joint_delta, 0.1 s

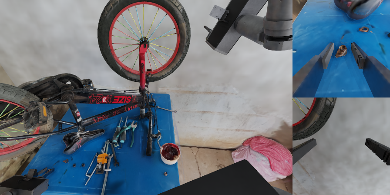R joints 75 71 -47 -114 57 71 41, 583 -424 681, 94 -33 0, -12 -32 94, 92. L joints -82 -74 107 -101 -21 37 11, 604 343 16, 71 -33 -62, -42 -91 0, 33. Torso joints 655. Base. Head -19 38. Camera 135 -19 748, 74 -26 -62, -32 -95 0

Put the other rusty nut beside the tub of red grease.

R500500500500500500500499 L502496500500504498501494 B500500500
